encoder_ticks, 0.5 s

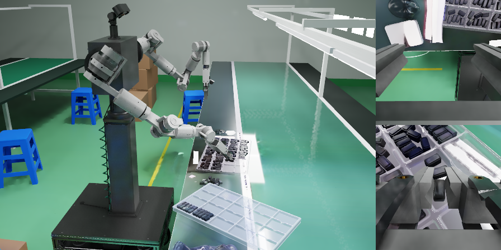R joints 144 -97 -132 -32 43 30 -10, 558 91 46, 46 55 -70, 76 -65 -1, 13. L joints 49 67 -84 -111 -49 139 -49, 400 481 299, 2 -1 -100, -1 -100 1, 74. Camera 511 -1775 923, -10 93 -34, 99 10 0
3682,943,551,1680,2536,2387,1934,13,2604,2810,1092,781,1485,3631,1486,74

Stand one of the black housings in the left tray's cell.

3691,928,538,1741,2590,2348,1889,10,2607,2808,1090,781,1485,3630,1489,74
